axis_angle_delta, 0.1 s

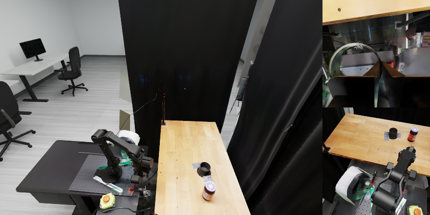R 212 -40 98, 6 -1 -100, -6 -100 0, 2. Camera 426 -616 1076, -10 82 -56, 99 12 0

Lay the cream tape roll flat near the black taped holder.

position: 1.5 0.0 0.2; rotation: -0.31 -0.65 0.69 0.6; gripper: 0.0
